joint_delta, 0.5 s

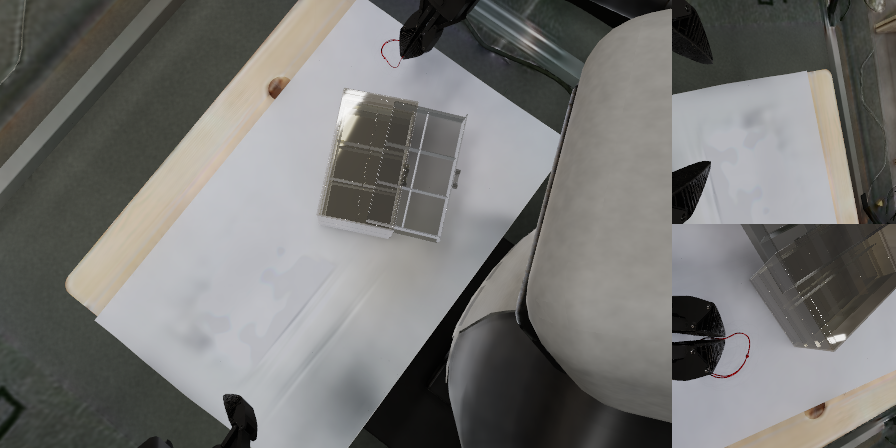R joints -1 -39 5 -79 15 -1 72, 368 -332 79, 13 51 -85, 97 -24 0, 1. L joints 35 8 20 -148 -27 70 -56, 266 341 199, 53 -15 -83, -27 -96 0, 92. Camera 198 108 981, 9 -13 -99, -80 -60 0

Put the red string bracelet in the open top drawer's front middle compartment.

R557467471357481569561499
